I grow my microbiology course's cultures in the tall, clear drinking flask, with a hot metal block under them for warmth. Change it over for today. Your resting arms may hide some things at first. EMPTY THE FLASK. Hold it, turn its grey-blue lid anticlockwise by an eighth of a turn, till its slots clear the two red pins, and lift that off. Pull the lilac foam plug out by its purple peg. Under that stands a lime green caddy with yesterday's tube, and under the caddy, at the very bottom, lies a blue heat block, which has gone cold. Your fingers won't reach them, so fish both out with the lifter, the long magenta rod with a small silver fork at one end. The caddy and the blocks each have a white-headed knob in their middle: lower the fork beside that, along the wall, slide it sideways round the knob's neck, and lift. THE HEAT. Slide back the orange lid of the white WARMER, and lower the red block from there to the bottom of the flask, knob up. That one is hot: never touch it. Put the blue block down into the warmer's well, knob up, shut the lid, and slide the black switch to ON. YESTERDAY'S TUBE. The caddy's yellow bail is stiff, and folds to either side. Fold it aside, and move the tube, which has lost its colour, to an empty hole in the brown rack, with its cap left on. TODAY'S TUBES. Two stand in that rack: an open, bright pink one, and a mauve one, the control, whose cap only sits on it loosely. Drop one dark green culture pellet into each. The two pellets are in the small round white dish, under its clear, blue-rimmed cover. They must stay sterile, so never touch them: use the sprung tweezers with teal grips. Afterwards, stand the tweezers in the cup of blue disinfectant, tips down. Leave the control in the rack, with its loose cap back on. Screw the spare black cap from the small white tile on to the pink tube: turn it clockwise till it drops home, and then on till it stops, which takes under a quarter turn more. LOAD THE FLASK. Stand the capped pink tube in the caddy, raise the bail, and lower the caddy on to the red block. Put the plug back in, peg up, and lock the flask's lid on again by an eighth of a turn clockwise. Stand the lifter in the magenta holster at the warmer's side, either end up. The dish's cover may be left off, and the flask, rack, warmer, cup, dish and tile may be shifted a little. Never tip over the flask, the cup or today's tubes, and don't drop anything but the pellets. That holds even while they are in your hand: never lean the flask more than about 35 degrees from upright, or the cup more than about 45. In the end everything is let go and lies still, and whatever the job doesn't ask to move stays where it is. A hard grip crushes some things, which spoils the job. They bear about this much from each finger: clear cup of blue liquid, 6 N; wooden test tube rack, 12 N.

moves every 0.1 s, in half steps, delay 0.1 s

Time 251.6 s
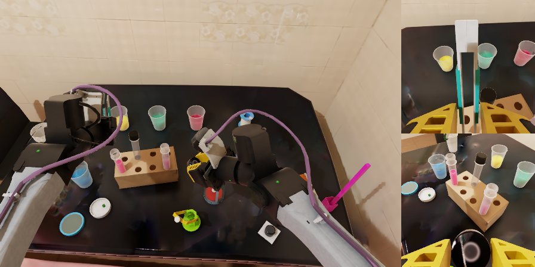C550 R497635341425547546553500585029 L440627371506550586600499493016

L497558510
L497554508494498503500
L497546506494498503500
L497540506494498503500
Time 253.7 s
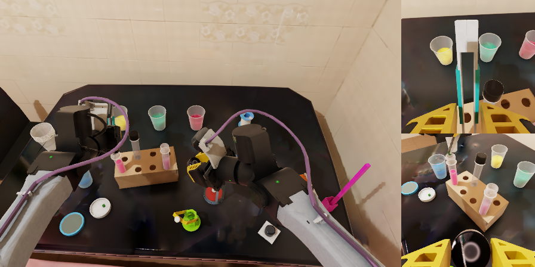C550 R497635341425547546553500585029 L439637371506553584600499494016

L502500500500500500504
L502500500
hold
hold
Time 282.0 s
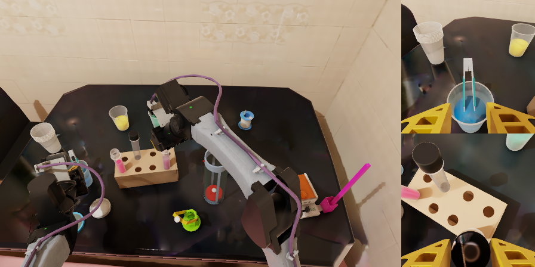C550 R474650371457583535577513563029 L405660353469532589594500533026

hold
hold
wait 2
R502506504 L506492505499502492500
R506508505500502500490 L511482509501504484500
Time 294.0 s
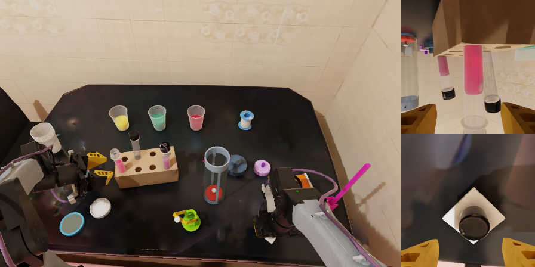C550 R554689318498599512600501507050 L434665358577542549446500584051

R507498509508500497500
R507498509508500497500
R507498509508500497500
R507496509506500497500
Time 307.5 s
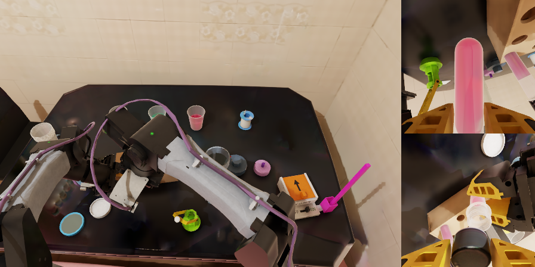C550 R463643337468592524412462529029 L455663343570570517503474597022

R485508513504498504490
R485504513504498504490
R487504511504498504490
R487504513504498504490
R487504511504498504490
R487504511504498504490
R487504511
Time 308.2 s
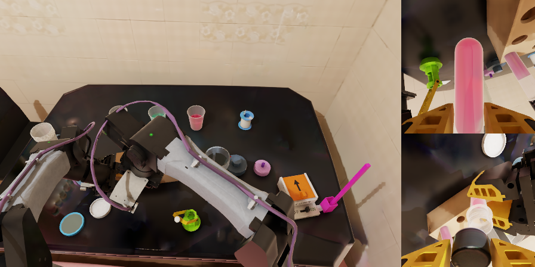C550 R462643337467591525412461528029 L455663343570570517503474597022

R491504509
R495504506
R498502504
hold
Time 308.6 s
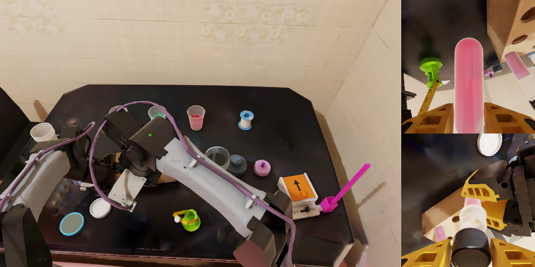C550 R461644339466590526413459527029 L455663343570570517503474596022

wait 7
R495506494
R487508491
R487512493
R488516495
R490510495
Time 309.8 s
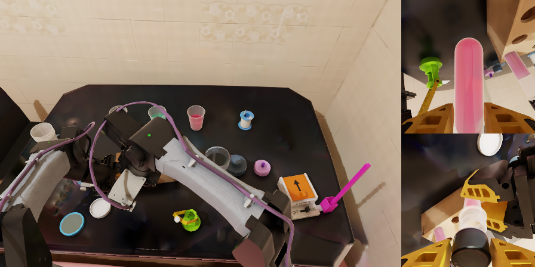C550 R460645339466591526413460527029 L455663343570570517503474596022

R492506495
R491504493
R493504493
R493504493
R493504493
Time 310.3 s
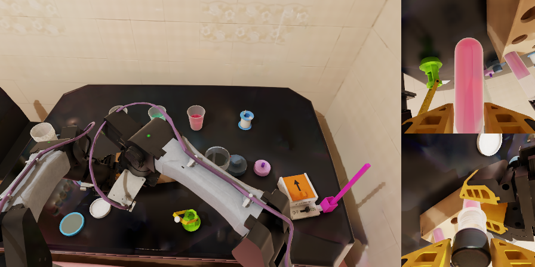C550 R460645339466591526413460527029 L455663343570570517503474596022

R491506493
R490508495
R490512497
R492514501
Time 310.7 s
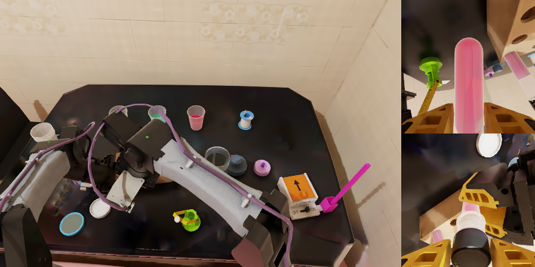C550 R459646339466590526413460527029 L455663343570570517503474596022

R492516501
R492516503500500502490
R490518505
R490516505
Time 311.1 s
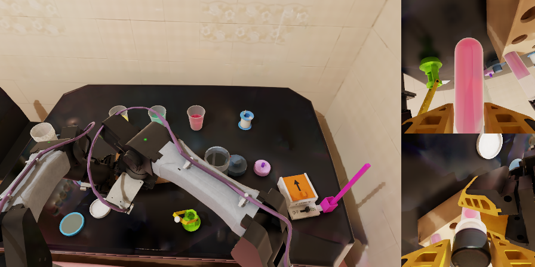C550 R458649339466590526413459527029 L455663343570570517503474596022

R494512505
R492516505
R492522505
R494518505 L504496500
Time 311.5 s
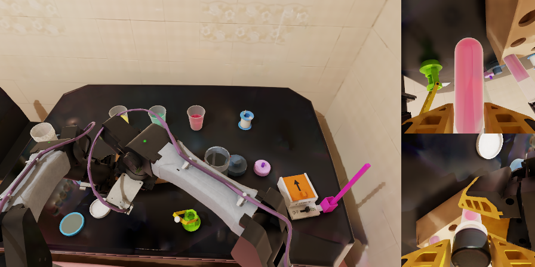C550 R458650340466590526413459527029 L454664344568571517503473596022

R496516504 L506494497
R496512502 L510492495499502492490
R496512502 L510492495499502492490
R498512502 L508492495499502492490
R498512502 L508492495499502492490
R498512502 L508492495497502492490
R498512502 L508492495497502492490
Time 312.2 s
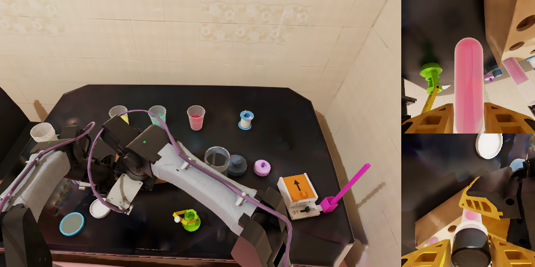C550 R457650340465590526413459527029 L454664344567572518503473596022

R498514502 L508494495497502494490
R498516502 L508494495
R496516502 L506496497
R496516502 L506496497
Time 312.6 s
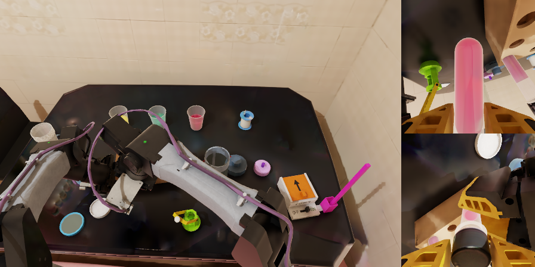C550 R458650340465590526413458527029 L454664344568571518503473596022

R496516502 L504496498
R496516502 L504496498
R496518502 L504496498
R496518502486528505490 L504496498
R496516502477556514490 L504496498
R496516504468578521490 L504496498
R496516504462590525490 L504496498
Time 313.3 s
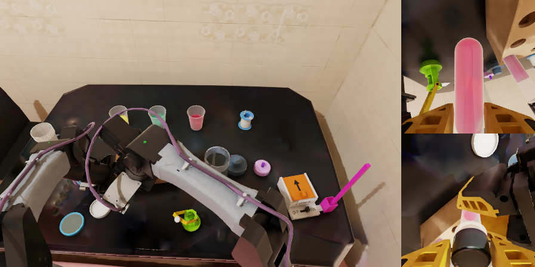C550 R457650340465590526422456545029 L454664344569571517503474597022

R496516504460596528490 L504496500
R496518504458600528490 L502496500
R496518504458602528490 L502496502
R496518504458602528490
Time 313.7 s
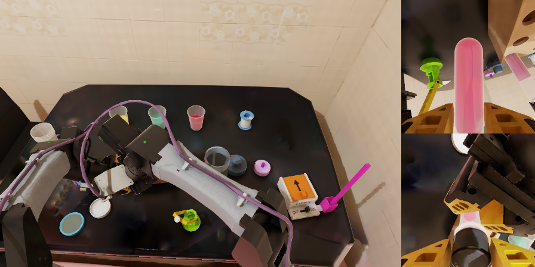C550 R458650339465590526458459581029 L455663343570569516503475597022

R496516504458600528490 L498500504
R496516504458600528490 L497502506
R496516504458600528490 L495504506505500506490
R496516504456602530490 L493504509505500506490
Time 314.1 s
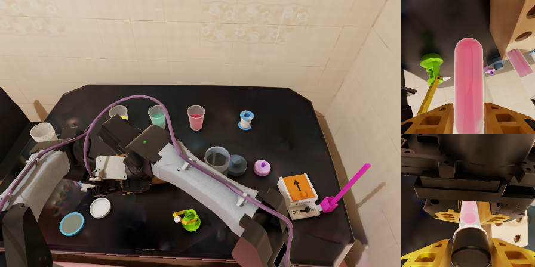C550 R458650340465590527506473596029 L456663343572568516503475597022

R496518504456602530490 L493504509503498506490
R496518504456602530490 L493504509503498506490
R497518506456602528490 L495504506503498506490
R496518504456602528490 L495504506
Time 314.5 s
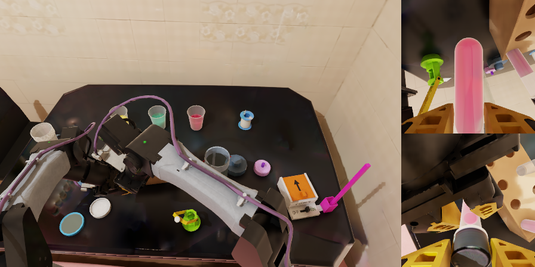C550 R458650340465590528553495585029 L456663343571569516503475597022

R496516504456600530490 L495504506
R496514504456600530490 L497502506
R498514504456602530490 L497500506
R496514502456602530490 L499500506
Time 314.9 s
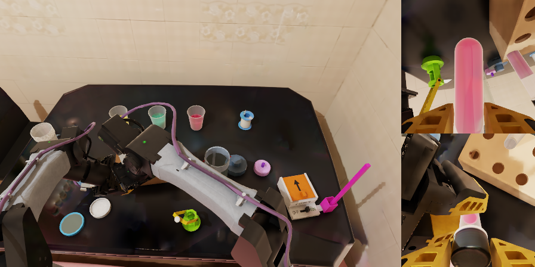C550 R458650340466590528584516552029 L455663343570570515504474597022

R500500500500500500490 L497500506
R500500500500500500490 L497500506
L497498506
L496498504
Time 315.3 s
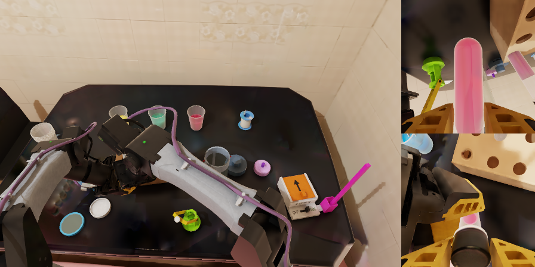C550 R458650340466590528588519544029 L456663343570570515504474597022

L496500502
hold
hold
hold
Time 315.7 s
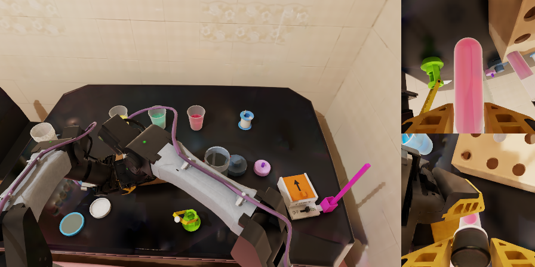C550 R458650340466590529588519543029 L456663343570570516504474597022

hold
R500502498496508502490
R500502498492516505490
R502502498489522507490
R500502498487528509490
R500502498485536511490
R500500500500500500490
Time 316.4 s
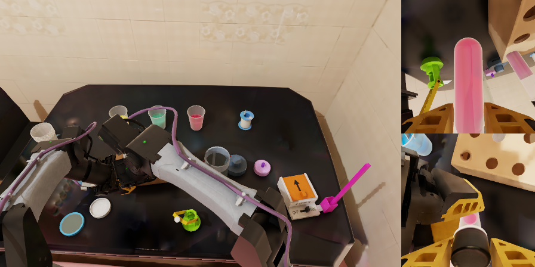C550 R458650340466590529589520541029 L456663343570570516504474596022

hold
hold
hold
L500500498500500500540
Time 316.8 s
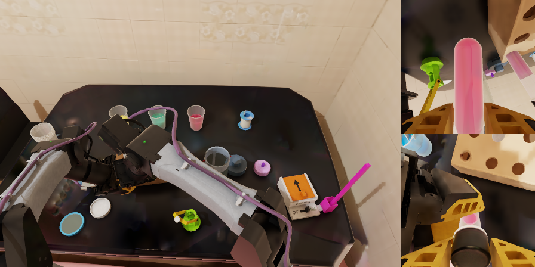C550 R458650340466590529589520541029 L456663343570570516504474596022

L500500498500500500540
L500502498500500502538
L496510496499502506509
L494512495499502508500
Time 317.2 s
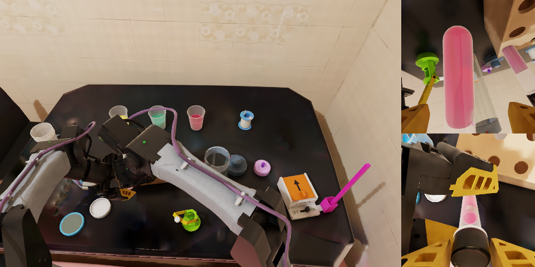C550 R457651340466590528588521542029 L456661344572567518502473596068

L494512495499502508500
L494512495497502506500
L494512495497502506500
L496512496497502506500
L496510496496502504500
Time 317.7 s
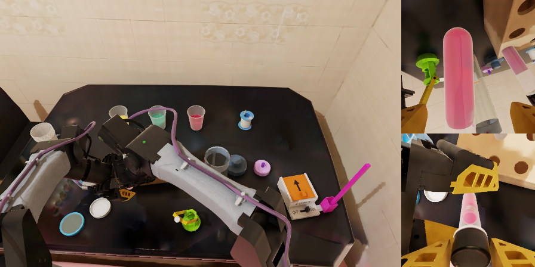C550 R457651340466590528588521542029 L456662344571568518503472596068

L483490493
L473470488
L454450484
L446440479
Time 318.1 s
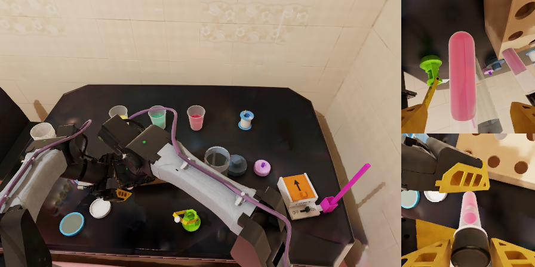C550 R457651340466590528588521542029 L452658344570569519503471596068

L464458475494504497500
L469470469504508500500
L469476465514512501500
R506490505502496498490 L471478464531514505500
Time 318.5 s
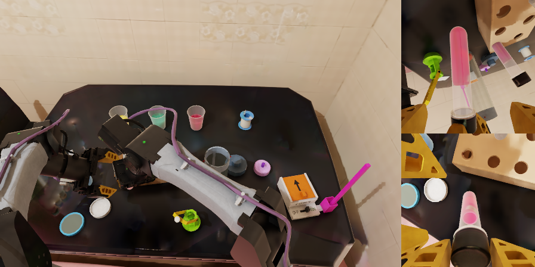C550 R457651340466590528588521542029 L444653341569569521504468595068

R513480509504490496490 L481476462543516508500
R515478511507476489490 L496478456547520512500
R511474515509466487490 L500486456547522512500
R513480515511458483490 L501490462547522514500
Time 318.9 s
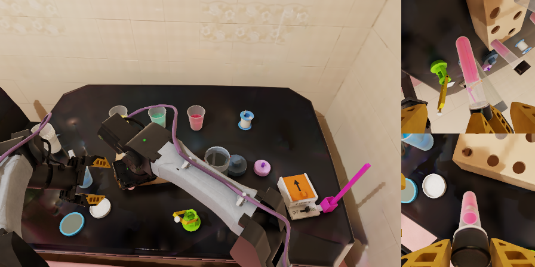C550 R458648340467590527585517550029 L440650335565569532513449585068

R519486510508454481490 L501494466547522514500
R524488502508450479490 L503492470548520516500
R526482498508448479490 L502492474550520516500
R528478496508448479490 L502492478550522518500
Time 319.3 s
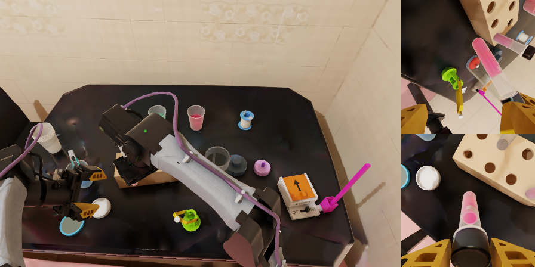C550 R461646341470592526574505567029 L439650328560569540527435572068

R530478493508448481490 L502494482552522520500
R537484489504446480490 L505494486552522522500
R545488484502446478490 L505494488552522524500
R547484482504446480490 L503494492550522524500
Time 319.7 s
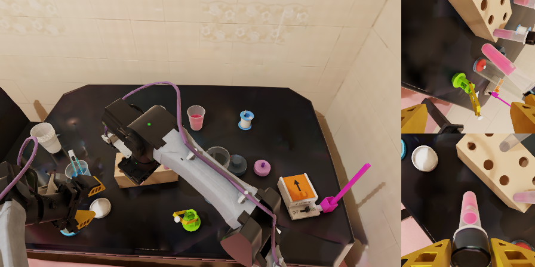C550 R466642341474594523555495583029 L438651323555567549541427554068

R546484480502446480490 L503496494548522524500
R544476480505446486490 L504496496548524526500
R542466480507446489490 L506496495549524528500
R546458478509444493490 L506494497549524530500
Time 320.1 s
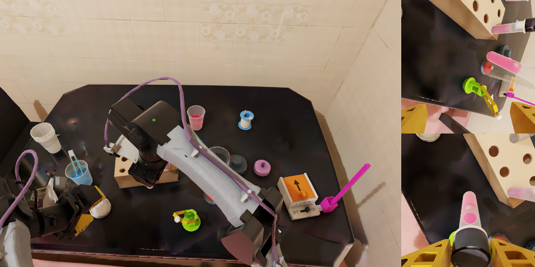C550 R471643339480596519532488594029 L438652320550565557556426536068

R552452471509444493490 L506494499547526530500
R559450463512444495490 L504494504547526532500
R559452461512444499490 L505494506545526532500
R559460461510444497490 L507496507545528532500
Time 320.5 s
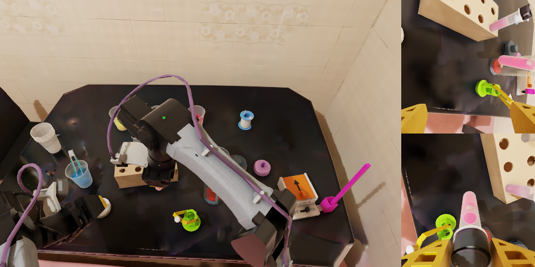C550 R480641335483597516505485599029 L439653317545563563571432517068

R550462470512444501490 L509494507545530534500
R548472472510444499490 L509492509545532534500
R549482466506444495490 L507492511545532532500
R544484470504444496490 L507492515543532532500
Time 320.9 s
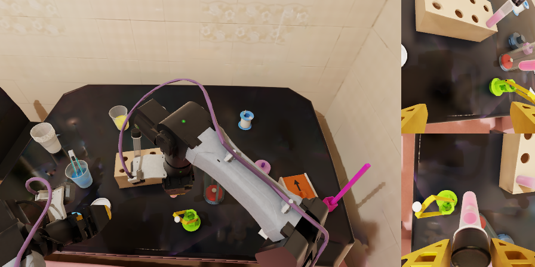C550 R489639330485598514478483596029 L440654316543560567584446496068

R538486473504444496490 L507492515543532532500
R534490473502444496490 L510490517543534534500
R532496471501444494490 L510490519543536534500
R528506472497450494490 L510490523543536532500
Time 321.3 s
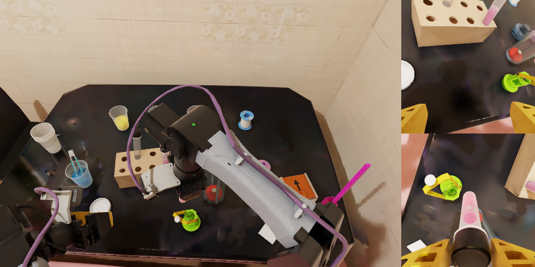C550 R494641327488599511453484587029 L440655317541558570590463478068

R524514472495456494490 L510490523541538531500
R516508481496470498490 L510488521534530521500
R507508489494482501490 L508486519532526519500
R500504496494490503490 L510488519530526518500
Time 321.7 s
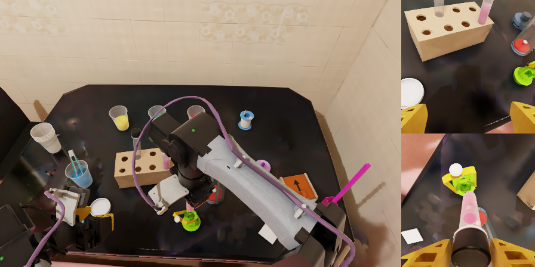C550 R496645325493600506438491578029 L440656319542556572590479463068

R498510498492494503490 L510488519527524516500
R496514498492498501490 L512488517525522514500
R494518501490498501490 L510488517523520510500
R492522501490500499490 L509490515521520508500
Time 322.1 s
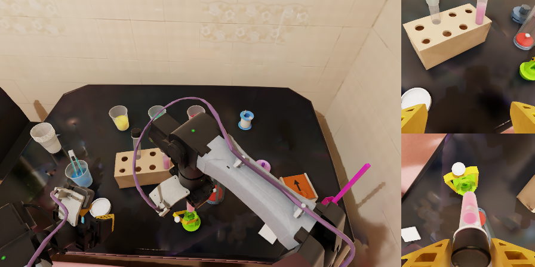C550 R496646325494600506436492577029 L440656320543555572589490455068

R492524503488500499490 L509490515521518508500
R492524503488500499490 L511492515521520506500
R494516501490500501490 L511492515516516503500
R496508498492500503490 L513490513514514501500
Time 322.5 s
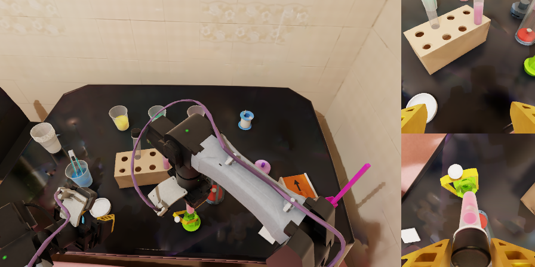C550 R496649326497600503436495577029 L440657320543554572587498450068

R496502496494500505490 L513492513512514499500
R496502496494500505490 L511492511512512497500
R498502496494500505490 L509492509510510497500
R498502496494500505490 L509492509510508495500
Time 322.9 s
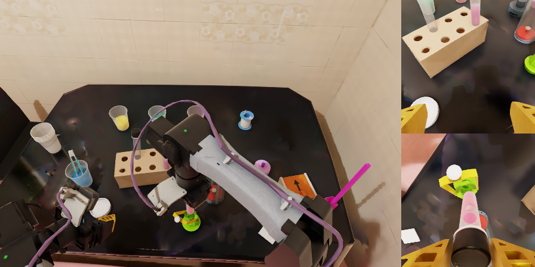C550 R495650326496600503436495576029 L440657321544553572585500447068

R498502496494500503490 L509492509507508493500
L509494509507506493500
L506494505506506495500
L504496504
